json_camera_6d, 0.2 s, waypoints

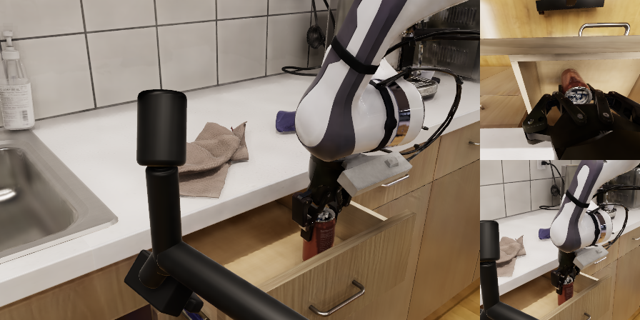R 143 126 843, -7 87 49, -79 26 -56, 58. Camera 568, 0 -92 -40
{"arm": {"position": [0.143, 0.126, 0.843], "rotation": [0.612, 0.425, -0.666, -0.788, 0.256, -0.561], "gripper": 0.058}}

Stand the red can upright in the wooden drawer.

{"arm": {"position": [0.138, 0.135, 0.847], "rotation": [0.596, 0.448, -0.666, -0.798, 0.241, -0.552], "gripper": 0.019}}
